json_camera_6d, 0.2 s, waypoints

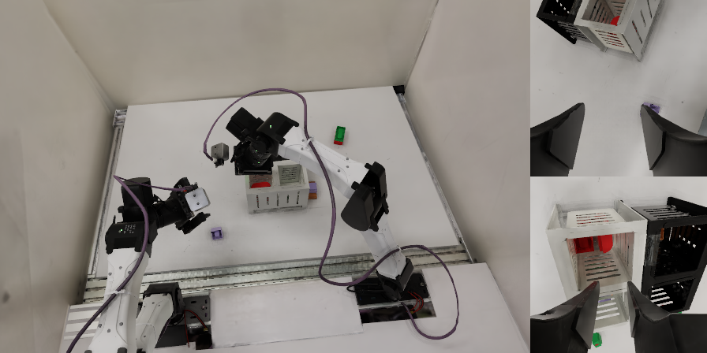R -16 -24 940, -27 30 91, -9 -95 29, 29. L -167 73 856, 71 -23 66, 45 88 -17, 62. Camera 966, -2 -53 -85
{"right": {"position": [-0.016, -0.024, 0.940], "rotation": [-0.959, 0.004, -0.282, -0.089, -0.953, 0.290], "gripper": 0.029}, "left": {"position": [-0.167, 0.073, 0.856], "rotation": [0.543, -0.419, -0.728, 0.449, 0.877, -0.171], "gripper": 0.062}}

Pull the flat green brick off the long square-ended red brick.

{"right": {"position": [-0.004, -0.024, 0.932], "rotation": [-0.968, 0.000, -0.251, -0.083, -0.945, 0.317], "gripper": 0.029}, "left": {"position": [-0.108, 0.058, 0.856], "rotation": [0.471, -0.345, -0.812, 0.559, 0.829, -0.028], "gripper": 0.063}}
